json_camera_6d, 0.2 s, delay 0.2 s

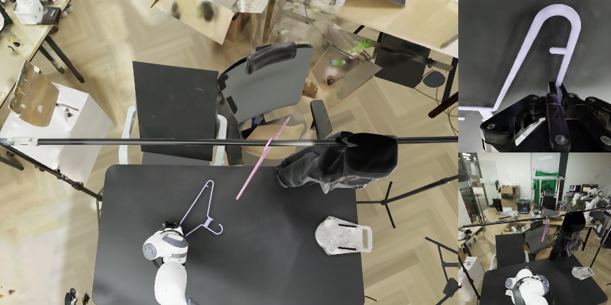R -251 368 1876, 22 -11 97, -85 -50 14, 7. Camera 1926, 0 -29 -96
{"arm": {"position": [-0.251, 0.368, 1.876], "rotation": [-0.471, 0.857, 0.208, -0.853, -0.503, 0.139], "gripper": 0.007}}

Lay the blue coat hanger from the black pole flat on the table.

{"arm": {"position": [-0.251, 0.371, 1.884], "rotation": [-0.473, 0.857, 0.206, -0.852, -0.504, 0.141], "gripper": 0.000}}
